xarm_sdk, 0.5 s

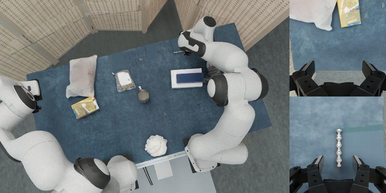R 603 -332 43, 0 21 -98, 100 -8 -1, 52. L 453 514 304, 0 -1 -100, -100 -1 0, 85. Camera 164 51 1352, 16 -4 -99, -26 -97 0
right.set_servo_cartesian([603.0, -331.5, 42.7, -179.3, -12.0, 85.6])
right.set_gripper_position(517)
left.set_servo_cartesian([453.5, 514.2, 304.4, -179.8, -0.4, -89.7])
left.set_gripper_position(849)

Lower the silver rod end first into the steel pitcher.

right.set_servo_cartesian([604.6, -331.1, 25.6, -180.1, -11.8, 85.6])
right.set_gripper_position(516)
left.set_servo_cartesian([453.6, 514.0, 304.4, -179.8, -0.3, -89.7])
